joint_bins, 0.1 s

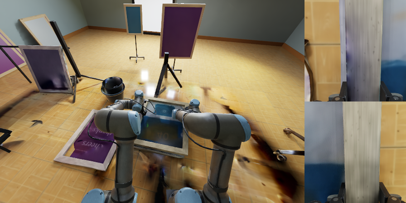R joints -94 -124 -101 -47 91 10, 603 -400 150, 0 0 -100, -24 -97 0, 47. L joints -94 -135 -80 -57 91 9, 707 53 154, 0 -1 -100, -23 -97 1, 46. Camera -59 -42 1145, 70 -2 -71, -1 -100 2

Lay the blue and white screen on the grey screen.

129 127 128 128 128 129 18 129 128 128 128 128 129 16
